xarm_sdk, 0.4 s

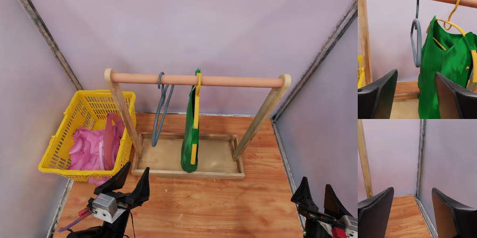R 210 -381 424, 89 -27 37, -31 -95 5, 55. L 230 126 446, 90 -20 38, -26 -96 11, 56. Camera 50 -1 949, 58 2 -82, 4 -100 0
right.set_servo_cartesian([209.9, -381.2, 423.7, 8.0, -67.9, 154.6])
right.set_gripper_position(524)
left.set_servo_cartesian([229.8, 126.2, 446.2, 16.1, -66.7, 150.1])
left.set_gripper_position(532)

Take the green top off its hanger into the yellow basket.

right.set_servo_cartesian([224.0, -373.9, 381.1, 0.5, -77.8, 166.3])
right.set_gripper_position(531)
left.set_servo_cartesian([222.1, 51.0, 439.4, 0.3, -63.6, 162.4])
left.set_gripper_position(534)
